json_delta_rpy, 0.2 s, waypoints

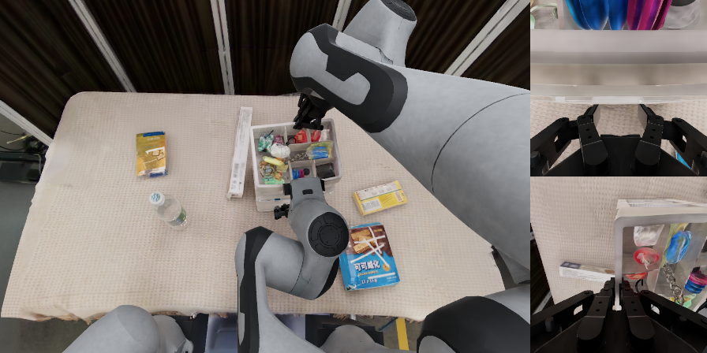R 540 -85 239, -4 34 -94, -99 -16 -2, 5. L 365 -96 86, 40 7 -92, 16 -99 0, 53. Camera 146 -14 849, 37 1 -93, 5 -100 1

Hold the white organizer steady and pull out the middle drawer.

{"right": {"position": {"x": -3.8, "y": 1.2, "z": -10.0}, "rotation": {"roll": -0.3, "pitch": 0.7, "yaw": -0.2}, "grip": 0.00}, "left": {"position": {"x": -39.4, "y": -5.2, "z": 3.0}, "rotation": {"roll": 0.0, "pitch": -0.2, "yaw": 0.5}, "grip": 0.73}}
